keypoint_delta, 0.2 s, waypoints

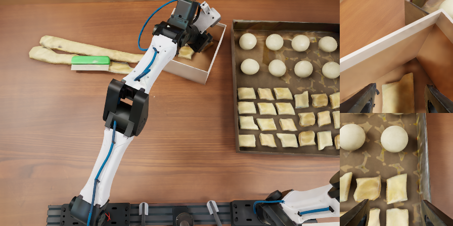R 549 795 287, 0 77 64, 100 0 0, 51. L 113 853 534, 55 72 42, 61 0 -79, 47. Camera 919, -1 96 29, 100 1 0

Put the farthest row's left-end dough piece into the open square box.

R500500500495500500504500500 L492457486504497501497496508
